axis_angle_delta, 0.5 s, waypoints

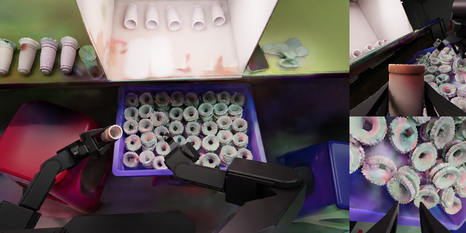R 354 -269 -151, 25 -32 -91, 50 -76 40, 30. L 425 4 -60, 44 -89 12, -79 -45 -42, 47. Camera 107 -176 750, 42 -5 -91, -5 -100 3

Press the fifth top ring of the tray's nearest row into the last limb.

right position: 0.4 -0.8 -2.1; rotation: -0.32 0.95 0.03 0.8; gripper: 3.0
left gripper: 0.3
